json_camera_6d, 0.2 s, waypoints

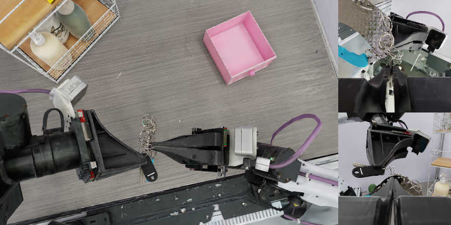R -18 58 435, -86 -17 -48, 8 -97 21, 2. L -55 74 412, 85 -15 50, 40 -42 -81, 3. Camera 764, 0 -18 -98
{"right": {"position": [-0.018, 0.058, 0.435], "rotation": [0.502, -0.142, -0.853, 0.079, -0.975, 0.209], "gripper": 0.002}, "left": {"position": [-0.055, 0.074, 0.412], "rotation": [-0.332, -0.894, 0.302, 0.402, -0.424, -0.812], "gripper": 0.003}}

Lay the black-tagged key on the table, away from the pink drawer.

{"right": {"position": [-0.018, 0.058, 0.435], "rotation": [0.500, -0.141, -0.854, 0.083, -0.974, 0.209], "gripper": 0.000}, "left": {"position": [-0.055, 0.074, 0.416], "rotation": [-0.321, -0.887, 0.333, 0.344, -0.437, -0.831], "gripper": 0.000}}
